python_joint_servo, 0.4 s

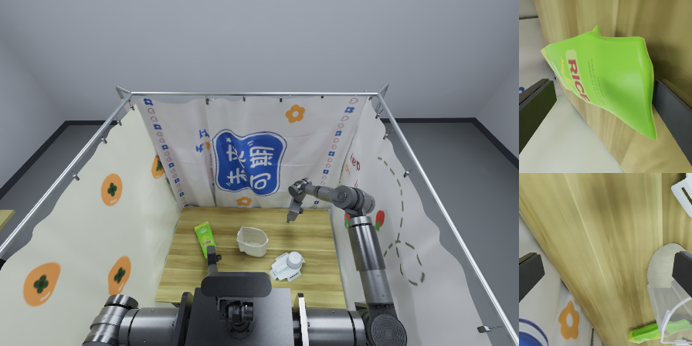R joints 16 94 -50 -59 -37 -50 -36, 593 -208 224, 5 18 -98, -96 28 0, 80. L joints -77 -93 147 -103 64 83 27, 443 246 63, 74 28 -61, -63 -2 -78, 61. Camera -124 -67 1369, 67 2 -74, 1 -100 -2
right.servo_j([0.278, 1.632, -0.878, -1.038, -0.643, -0.880, -0.626])
right.gripper.move(0.080)
left.servo_j([-1.339, -1.630, 2.571, -1.789, 1.109, 1.452, 0.468])
left.gripper.move(0.061)

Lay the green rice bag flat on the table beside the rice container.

left.servo_j([-1.320, -1.699, 2.684, -1.997, 1.175, 1.630, 0.662])
left.gripper.move(0.060)
